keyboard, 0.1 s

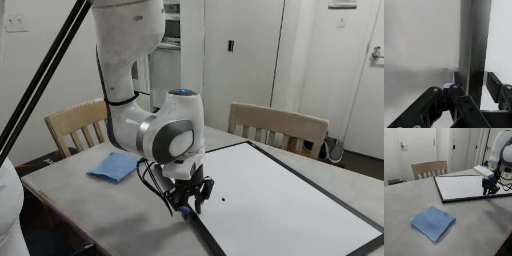R -3 509 560, 4 100 3, 89 -5 45, 38. Camera 537, 0 41 91, 100 0 0

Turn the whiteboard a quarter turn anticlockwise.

> a1 x1
